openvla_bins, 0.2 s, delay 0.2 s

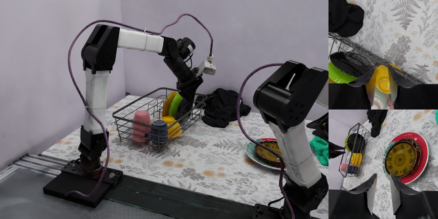R 455 54 916, -14 -12 98, 66 73 19, 26. L 108 -40 1162, 60 68 43, -4 56 -83, 22. Camera 579, 0 -92 -38

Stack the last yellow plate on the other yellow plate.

128 128 128 128 128 128 74 113 118 141 111 110 117 61
